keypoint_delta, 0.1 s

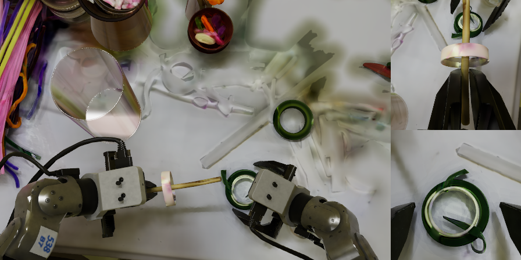R 109 839 35, -65 69 31, 43 0 90, 81. L -51 739 28, 74 66 10, 15 -2 -99, 7. Camera 864, 2 99 16, 100 -2 0

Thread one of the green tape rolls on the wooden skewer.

R499509498497499494500501502 L500500500499500507501500493
